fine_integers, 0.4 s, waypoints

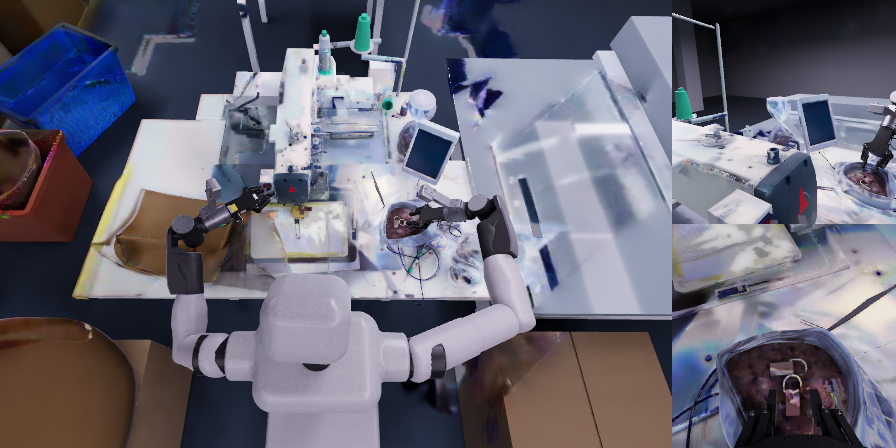R 496 -299 73, 22 65 -73, 94 -33 -1, 31. L 496 173 231, 58 -81 -9, -81 -58 0, 19. Camera -109 -28 1208, 45 -1 -89, 1 -100 1
49567,-29894,7284,-21006,-14865,-8338,3111,49624,17318,23147,17340,-8945,15845,1881

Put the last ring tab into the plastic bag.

49812,-29810,8827,-20994,-14887,-8451,3158,49622,17304,23148,17336,-8950,15838,2000
